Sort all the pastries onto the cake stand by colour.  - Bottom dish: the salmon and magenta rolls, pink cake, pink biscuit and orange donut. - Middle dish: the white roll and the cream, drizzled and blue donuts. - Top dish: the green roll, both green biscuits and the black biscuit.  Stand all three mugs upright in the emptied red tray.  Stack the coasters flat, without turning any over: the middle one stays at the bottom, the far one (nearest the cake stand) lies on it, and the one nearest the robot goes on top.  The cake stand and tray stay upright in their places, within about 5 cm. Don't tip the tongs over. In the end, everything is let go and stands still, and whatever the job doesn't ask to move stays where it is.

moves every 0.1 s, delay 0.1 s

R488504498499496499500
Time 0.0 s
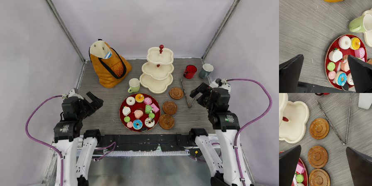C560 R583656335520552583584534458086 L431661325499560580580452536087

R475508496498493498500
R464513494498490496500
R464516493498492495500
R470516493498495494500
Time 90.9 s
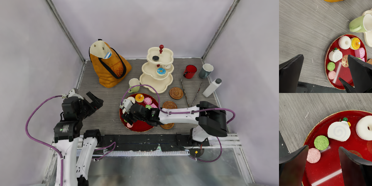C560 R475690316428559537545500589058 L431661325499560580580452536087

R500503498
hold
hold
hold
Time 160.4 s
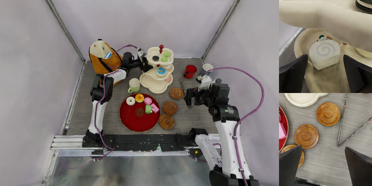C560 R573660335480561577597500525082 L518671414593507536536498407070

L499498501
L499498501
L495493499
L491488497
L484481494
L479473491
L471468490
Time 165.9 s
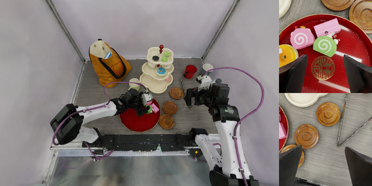C560 R573660335480561577597500525082 L507693332574562526533499406070

L509516507502500498500
L511514508503501497500
L509514506502501497500
L507510505502501497500
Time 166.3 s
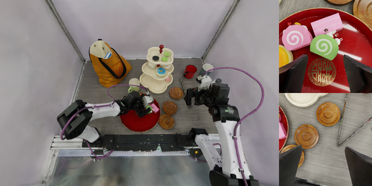C560 R573660335480561577597500525082 L508700332573563525533499406070

L507506504502501497500
L508504504502501497500
L507506504
L506508503
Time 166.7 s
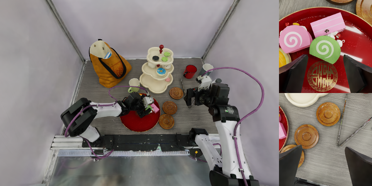C560 R573660335480561577597500525082 L509703333574562526533499406070

L505509502
L505507502
L505504502
L504501502
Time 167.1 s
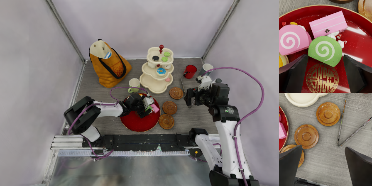C560 R573660335480561577597500525082 L510706333574562526533499406070

L503499501
L503500501
L503500501
L503500501
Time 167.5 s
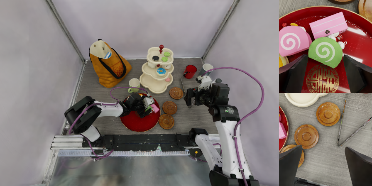C560 R573660335480561577597500525082 L510706334575561526533499406070

L502500500
hold
hold
hold
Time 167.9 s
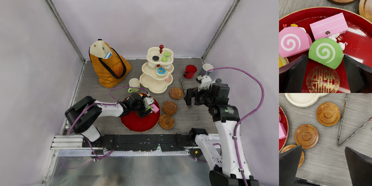C560 R573660335480561577597500525082 L510706334575561526533500406070

hold
hold
L501500499500501500472
L501500499500501500472
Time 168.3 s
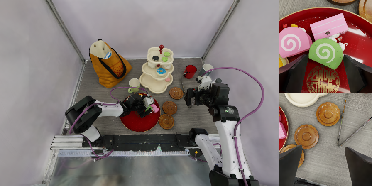C560 R573660335480561577597500525082 L511706334575561526533500406067

L501500500500500500479
L500500500500500500488
L500500500500500500489
L500500500500500500489
L495494500
L490488500
L482478500
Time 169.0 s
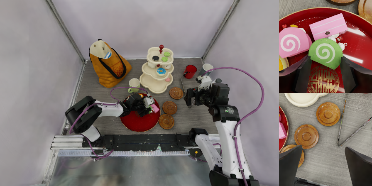C560 R573660335480561577597500525082 L511706334575561526533499405054

L474468499
L468463500
L464465499
L471482496498501504490
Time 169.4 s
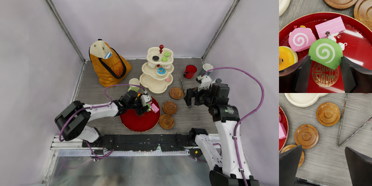C560 R573660335480561577597500525082 L506695334577558527533500406054

L480494495497501505490
L489501495497502504490
L493501498498501503490
L495497501
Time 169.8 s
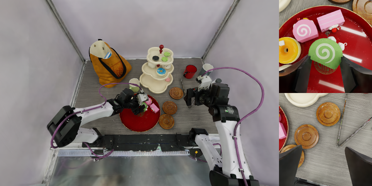C560 R573660335480561577597500525082 L501693333576560525532499405054

L496496502
L497495503
L499494503
L500493503
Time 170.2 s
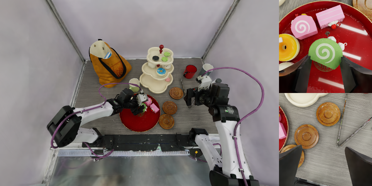C560 R573660335480561577597500525082 L500694332575562524532498405054

L501494502
L501497501
hold
hold
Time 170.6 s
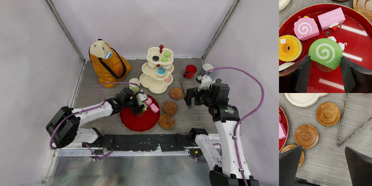C560 R573660335480561577597500525082 L500692333575561525532499405054

hold
L500490508501499497490
L499481516502499495490
L499470525503499492490
L499464528504499491490
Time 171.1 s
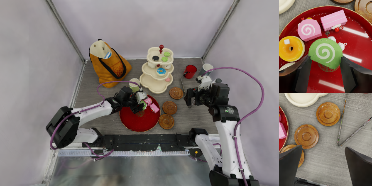C560 R573660335480561577597500525082 L500689336576559526533499406054

L499463527504500490490
L499465524503501490490
L499466523503501490490
L500466523503501491490
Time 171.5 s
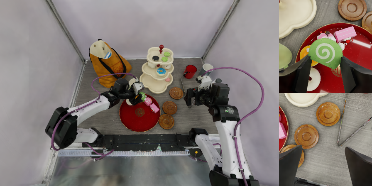C560 R573660335480561577597500525082 L499678347581549531536500407054

L501466524502501491490
L501468525502501491490
L500472526501501491490
L500476525500501491490
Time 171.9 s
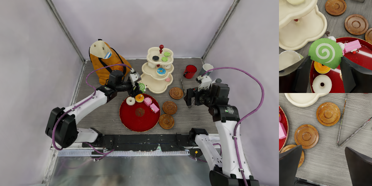C560 R573660335480561577597500525082 L498664356586538535537503407054

L502474527500501491490
L504470529500500490490
L505468531501500490490
L505469532501499490490
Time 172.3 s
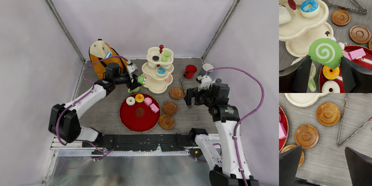C560 R573660335480561577597500525082 L497655364588531536537502407054

L505471533501499491490
L505472534501499491490
L506473536501498492490
L506475537500498492490
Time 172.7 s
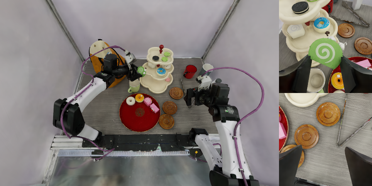C560 R573660335480561577597500525082 L498645374590522538539502408054

L507477538500497494490
L507479539499497494490
L508482540499496496490
L509486541497496497490
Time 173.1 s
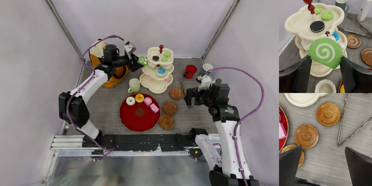C560 R573660335480561577597500525082 L500635386590515541541503409054

L510490542496496499490
L511495543494495500490
L511500543493494501490
L512505543492493501490
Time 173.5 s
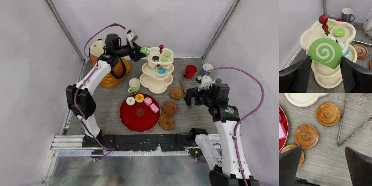C560 R573660335480561577597500525082 L504626398590511542542505409054

L519511540491494501490
L525517537491494501490
L528525530491495501490
L530530522491496502490
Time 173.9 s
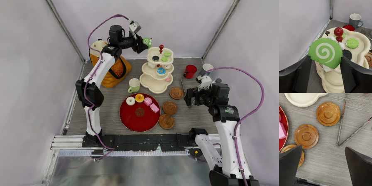C560 R573660335480561577597500525082 L508622411588510546545505411054

L529532515491497502490
L525529513493497501490
L519529512494496501490
L516530512495496501490
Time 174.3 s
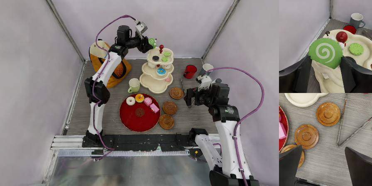C560 R573660335480561577597500525082 L515628415588512545545503411054

L512524510496496500490
L512523509497497500490
L511520508498497499490
L511521508498497499490
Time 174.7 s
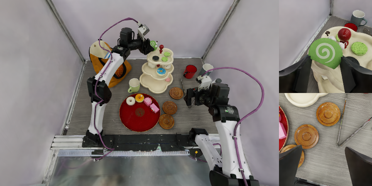C560 R573660335480561577597500525082 L517632416588515546546501411054

L510523508497497500490
L510527508496498500490
L509528508497498500490
L509529507497498500490
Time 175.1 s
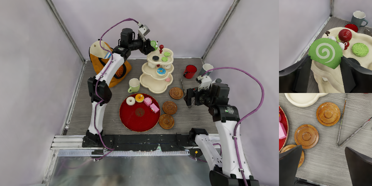C560 R573660335480561577597500525082 L518633417588514546546502411054

L509530506497498500490
L509525506497498500490
L508519505498498499490
L508515504498498499490
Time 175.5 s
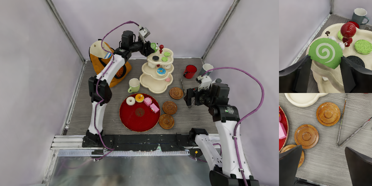C560 R573660335480561577597500525082 L518637417588515546546501411053

L508515504498498500490
L508516504497498500490
L508516503497498500490
L507515503497498500490
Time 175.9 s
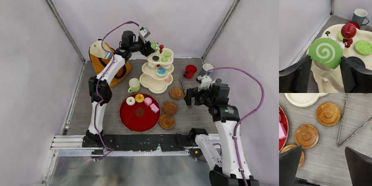C560 R573660335480561577597500525082 L519637418588514546547501412053

L504513503
L501508503
L499503503
L498499501
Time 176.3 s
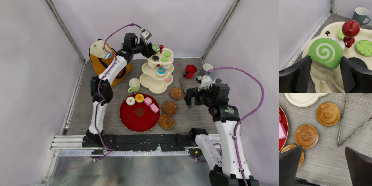C560 R573660335480561577597500525082 L521641418587516547548499412053

L498498500
L498498500
L498498500
L498497500
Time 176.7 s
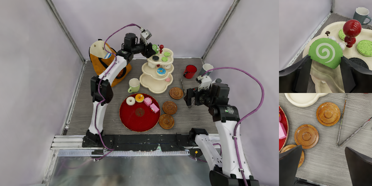C560 R573660335480561577597500525082 L521642418587516547548499412053

L499497500
L499497499
L500497499
L500498499
L500498499
L500498499501500500519
L500498499501500500519
L500498499501500500516
L499498499
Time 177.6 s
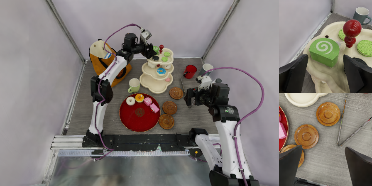C560 R573660335480561577597500525082 L521642418587516547548499412070

L499498499
L500498499
L500497499
L494485496
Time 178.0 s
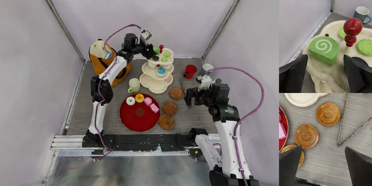C560 R573660335480561577597500525082 L521642418587516547548498412071

L488475493
L478468487
L471461480
L462462476
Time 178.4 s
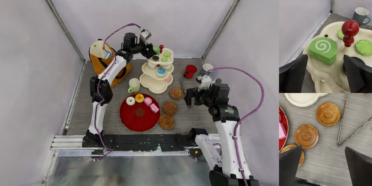C560 R573660335480561577597500525082 L519640417587516547548498412071

L458468474500500501500
L462486470498494504500
L467501468495489506500
L475513468493482508500
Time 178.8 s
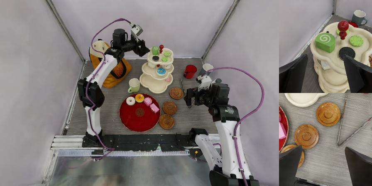C560 R573660335480561577597500525082 L507630410585515551552499414071

L479514473493477509500
L486518476492474510500
L489522478491473510500
L487527481489471509500
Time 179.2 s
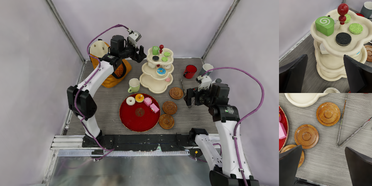C560 R573660335480561577597500525082 L502633400573524564566500425071

L483530482487469508500
L481530482486469507500
L481528481486468507500
L481527479486468506500
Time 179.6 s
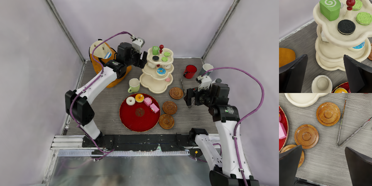C560 R573660335480561577597500525082 L500640394553536577582499443071

L481527478486468506500
L479528476486468505500
L478529476485468505500
L478528475485468504505
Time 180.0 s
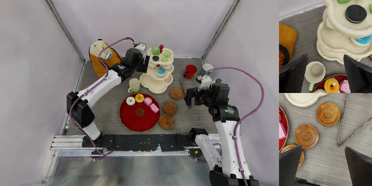C560 R573660335480561577597500525082 L499646387531547583594498466071

L479527475485468504505
L481526476486468503500
L482530477485468503500
L481535476484468503500
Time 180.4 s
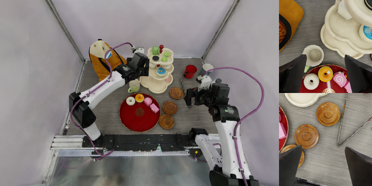C560 R573660335480561577597500525082 L496651380510557582600495491075

L480536474484468503500
L479534473484468503500
L479532471485468503500
L478532471485469502500
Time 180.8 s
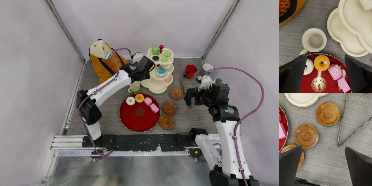C560 R573660335480561577597500525082 L494659373491568573598493518075

L477532470485469502500
L477532470485469502500
L478531470486470501500
L479532469486471500500
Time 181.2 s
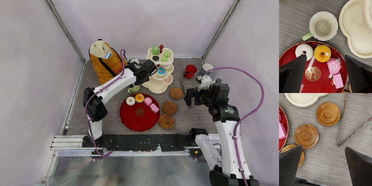C560 R573660335480561577597500525082 L490667367476577559589493545075

L479533468485471498500
L479536468485471498505
L477541468484471498505
L476542470484473498505
